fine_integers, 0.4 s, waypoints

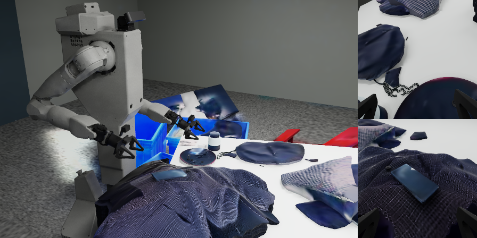R 294 -320 308, 94 -1 -33, 0 -100 1, 89. L 413 314 168, 92 -7 -38, -18 -94 -28, 89. Camera 962 -1594 994, -32 88 -34, 94 34 0
29431,-32026,30801,25515,40,18162,8934,41263,31437,16807,-24586,4731,-16695,8898

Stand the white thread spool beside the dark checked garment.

29426,-32035,30794,25509,18,18156,8934,37407,45354,7234,-21565,-3832,-19105,9000
